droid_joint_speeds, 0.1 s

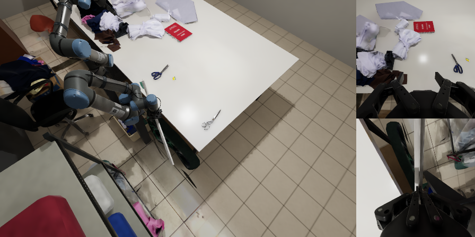R joints -115 -61 -160 -49 94 -275, 119 -487 29, 2 6 -100, -93 36 0, 3. L joints -45 -54 -110 -85 70 40, 374 365 436, 48 0 -88, 1 -100 0, 88. Camera -187 -1091 1300, 31 32 -89, 74 -67 2

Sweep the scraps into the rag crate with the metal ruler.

[0.29, 0.05, -0.02, -0.01, -0.03, -0.09, 1.00, 0.00, 0.00, 0.00, 0.00, 0.00, 0.00, 0.00]
